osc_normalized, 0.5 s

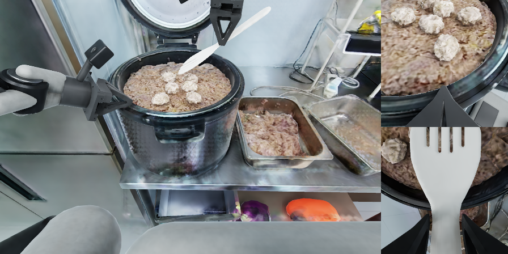R 551 -21 393, 0 0 -100, 98 -18 0, 35. L 421 209 293, 46 -68 -57, -83 -56 -1, 0. Base. Camera 65 61 571, 70 0 -71, 0 -100 0

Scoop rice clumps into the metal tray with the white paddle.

[0.017, 0.030, -0.133, 0.013, -0.031, 0.020, 0.50, -0.001, 0.000, 0.000, 0.000, 0.000, 0.000, 1.00, 0.000, 0.000, 0.000]
